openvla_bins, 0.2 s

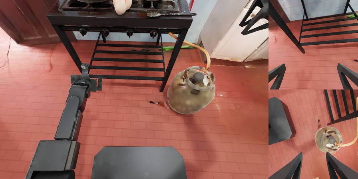R 362 -203 388, -32 40 86, 30 -82 49, 45. L -239 -61 648, -8 -43 90, 98 11 14, 99. Base. Camera 360, 0 -51 -86

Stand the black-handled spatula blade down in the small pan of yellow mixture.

128 128 128 128 128 128 117 128 128 128 128 128 128 252 135 125 130
